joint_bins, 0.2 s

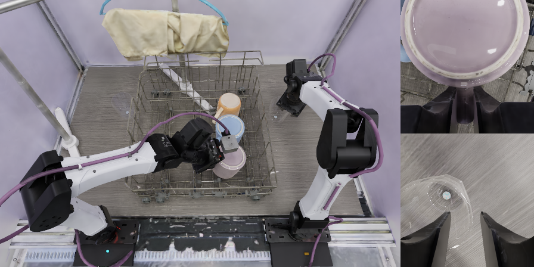R joints 0 108 79 -36 19 37, 426 -340 89, 41 -32 -85, -65 -76 -3, 36. L joints -58 88 60 -19 10 14, 193 -37 131, 20 -65 -73, -96 -26 -3, 15. Camera -111 -6 856, 50 1 -87, -1 -100 -1

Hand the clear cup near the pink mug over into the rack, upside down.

128 128 127 130 128 129 103 128 129 126 131 128 128 0
